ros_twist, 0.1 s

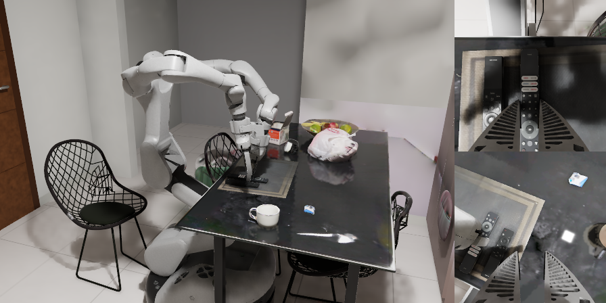R 484 -88 126, 16 7 -98, 45 -90 0, 49. L 446 69 22, -21 2 -98, 1 100 2, 34. Camera 962 -1668 813, -32 88 -34, 94 34 0

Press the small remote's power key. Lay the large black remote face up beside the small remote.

right_twist: {linear: {x: 0.000, y: 0.000, z: 0.000}, angular: {x: 0.00, y: 0.00, z: 0.00}}
right_gripper: {position: 0.050}
left_twist: {linear: {x: 0.000, y: 0.000, z: 0.000}, angular: {x: 0.01, y: -0.01, z: 0.05}}
left_gripper: {position: 0.050}
